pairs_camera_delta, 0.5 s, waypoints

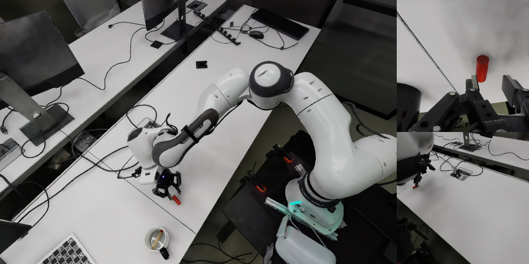R -102 275 871, 36 79 50, 78 -55 30, 35. Camera 929, 0 -52 -85

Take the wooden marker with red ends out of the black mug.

position x=-6 y=+1 z=-8 rotation rx=-2.8 ry=-0.6 rz=-1.1 grip=-1
